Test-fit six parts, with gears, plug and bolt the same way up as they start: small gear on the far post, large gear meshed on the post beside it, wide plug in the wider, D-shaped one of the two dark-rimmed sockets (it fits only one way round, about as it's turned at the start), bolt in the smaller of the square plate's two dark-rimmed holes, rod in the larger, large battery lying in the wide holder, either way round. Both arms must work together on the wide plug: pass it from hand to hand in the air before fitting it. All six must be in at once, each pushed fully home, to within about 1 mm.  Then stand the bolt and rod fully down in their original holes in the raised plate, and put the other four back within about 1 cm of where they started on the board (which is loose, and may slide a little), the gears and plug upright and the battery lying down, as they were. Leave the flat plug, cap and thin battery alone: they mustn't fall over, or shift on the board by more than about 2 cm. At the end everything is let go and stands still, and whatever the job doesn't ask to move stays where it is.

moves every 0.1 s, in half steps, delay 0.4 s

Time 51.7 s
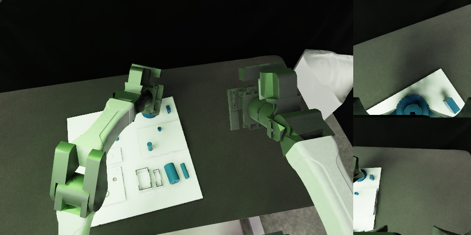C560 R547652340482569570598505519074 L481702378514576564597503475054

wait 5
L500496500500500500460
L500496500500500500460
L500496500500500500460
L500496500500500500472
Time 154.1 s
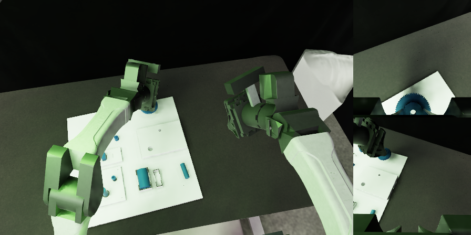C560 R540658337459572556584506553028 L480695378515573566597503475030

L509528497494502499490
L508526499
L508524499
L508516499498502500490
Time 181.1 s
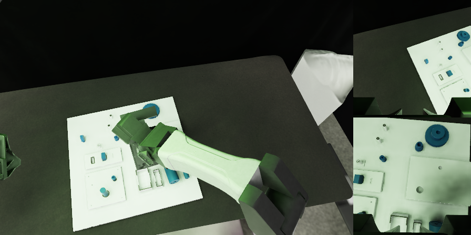C560 R479687323477587543594509532033 L403658312510572568599500484035

R430500518519510509500
R432500514519510509500
R432498518521512510500
R420496524522514512500
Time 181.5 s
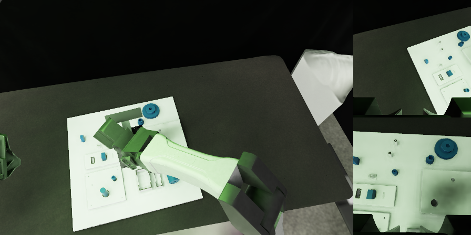C560 R468688326477582553595508529033 L403658312510572568599500484035

R415504521523512510500
R422510517519512507500
R447508513515510507500
R468516509509508504500
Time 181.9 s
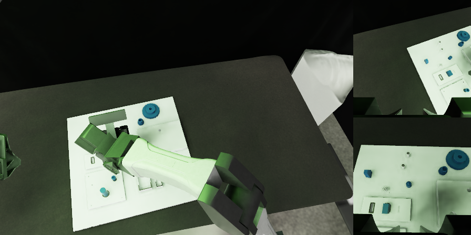C560 R457688329477576561596509526033 L403658312510572568599500484035

R481522505506508499500
R483528505504506499500
R488534500501504496500
R497534493
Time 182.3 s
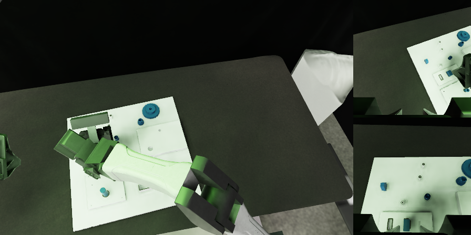C560 R446690331476570568597509524033 L403658312510572568599500484035

R495522491
R495518491498502498500
R495518491
R495524491499500496500
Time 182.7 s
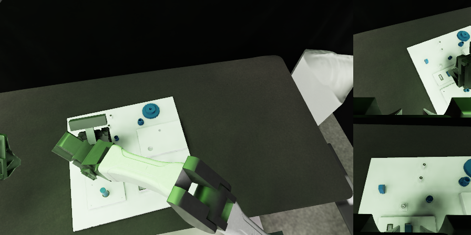C560 R444694333479569569597507522033 L403658312510572568599500484035

R500524490
R498522489
R498518489499500496500
R497514491
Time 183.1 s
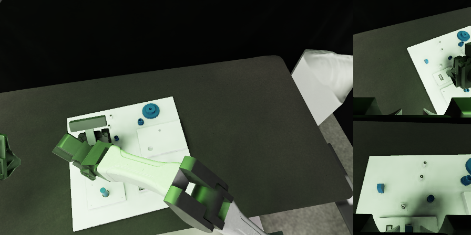C560 R444697333480569569597506522033 L403658312510572568599500484035

R497512491
R500510490
R500508490
R500508490
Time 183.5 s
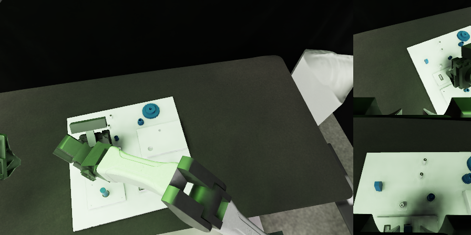C560 R444699333481570569598505521033 L403658312510572568599500484035

R500508490
R500508490
R499506492
R501504496
hold
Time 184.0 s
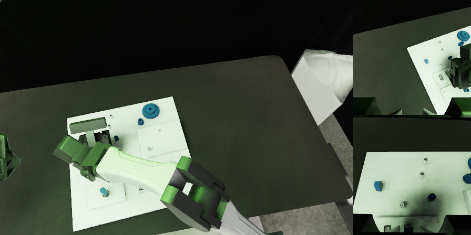C560 R444699333481570569598505522033 L403658312510572568599500484035

hold
hold
R502498502500500500467
R500498502500500500467
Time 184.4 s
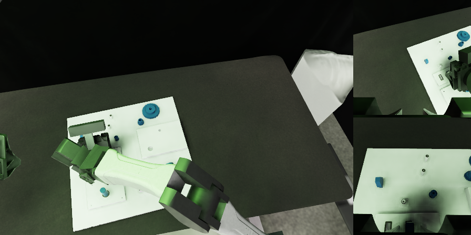C560 R444700332482571568597504522033 L403658312510572568599500484035

R500498502500500500481
R502500502500500500490
R502500502500500500490
R502500502500500500490
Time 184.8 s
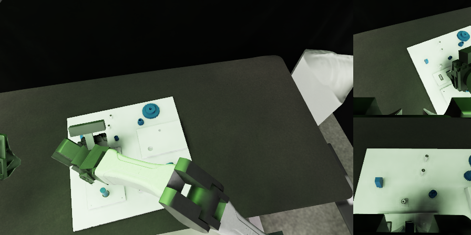C560 R444700332482570569598504522010 L403658312510572568599500484035

R500498502
R500496502
R497490504
R497484506
R499474504500500502490
R499466504
R500456502503500507491
R502442500503500509491
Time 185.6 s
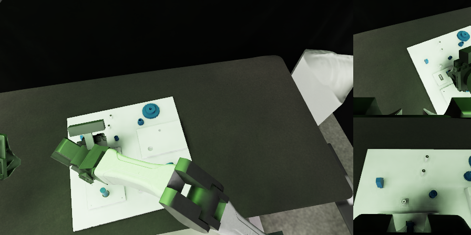C560 R443699332482571568598504522010 L403658312510572568599500484035

R511434508505500509491
R520422514506500511491
R541420534506498513491
R560428551508498514491
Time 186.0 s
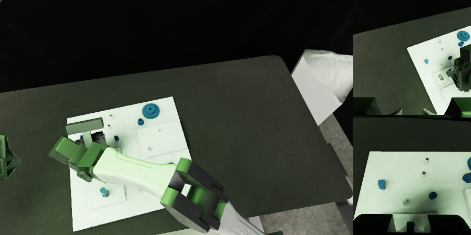C560 R443697332482571568598504522009 L403658312510572568599500484035

R551442554506496511491
R549456557506494511491
R543464554506490511491
R552470552506488509491
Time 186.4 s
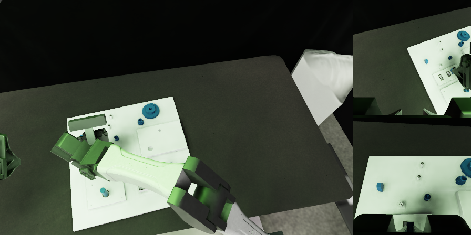C560 R449691334481569569598505521009 L403658312510572568599500484035

R534464539506490509491
R533458544510490512491
R534456549510488512491
R549460553510488512491
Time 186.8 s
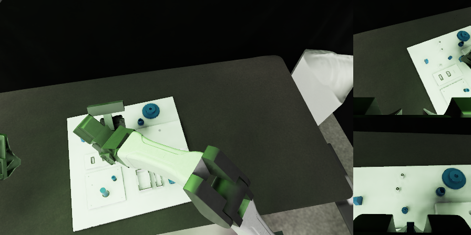C560 R458691343482569570598505520009 L403658312510572568599500484035

R537460545508490512491
R540460548510490510491
R540460548510488510491
R550462551510488510491
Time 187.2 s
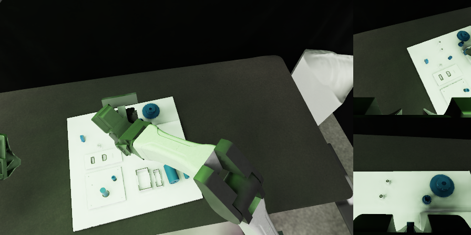C560 R467691350480568570597506523009 L403658312510572568599500484035

R536462539508488510491
R541462546510490510491
R543464546511488508491
R550466550511486508491
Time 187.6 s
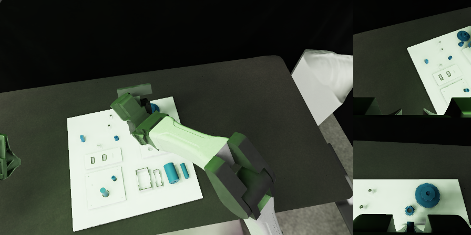C560 R474691357478567571597506523009 L403658312510572568599500484035

R557474557509488506491
R559480557508488503491
R541482544508488503491
R525498529504488501491
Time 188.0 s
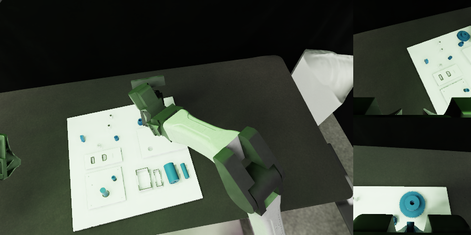C560 R483691365477566571597507525009 L403658312510572568599500484035

R513512521500488500491
R506516513498490500491
R501524508496490499491
R500524510496492499491
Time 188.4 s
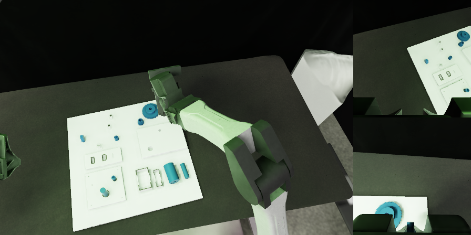C560 R494690375477565572597507525009 L403658312510572568599500484035

R500510510
R498508510500496500491
R497506508498496500491
R497508508
